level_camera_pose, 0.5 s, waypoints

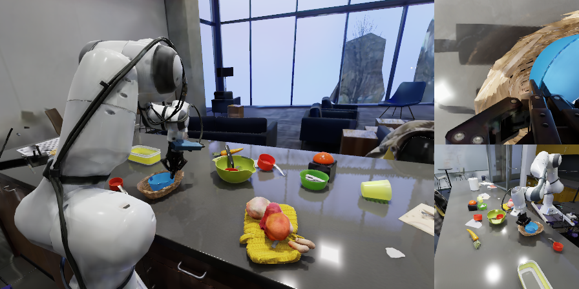R -234 449 879, -19 96 -20, -77 -27 -57, 2. Camera 504, -2 33 95, 100 6 0
R442612470481596480423473443002

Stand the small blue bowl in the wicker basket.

R441613472479596483425473440000
